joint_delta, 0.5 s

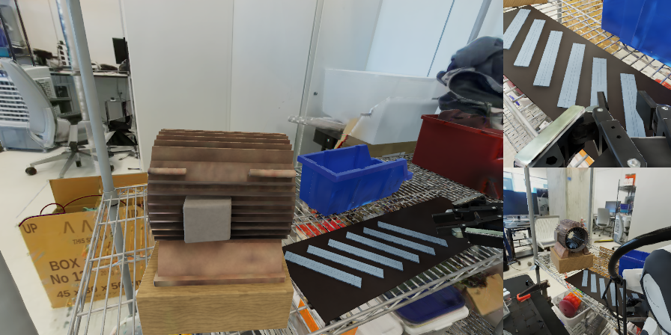R joints -28 42 0 -120 92 121 12, 564 -97 68, 57 66 -49, 80 -59 13, 36. Camera 267 423 365, 87 -27 -42, -26 -96 7

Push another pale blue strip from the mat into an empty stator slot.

R480564477575459477591499
